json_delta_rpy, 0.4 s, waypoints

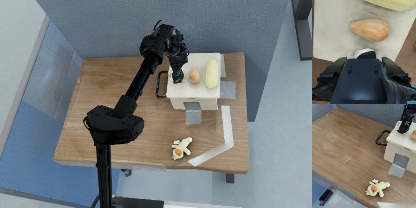R 416 -107 140, -2 1 -100, -96 -28 2, 55. Camera 12 -251 767, 42 26 -87, 15 -97 -21

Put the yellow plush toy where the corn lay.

{"arm": {"position": {"x": -30.8, "y": -6.9, "z": 33.8}, "rotation": {"roll": 0.0, "pitch": -1.1, "yaw": 8.9}, "grip": 0.82}}
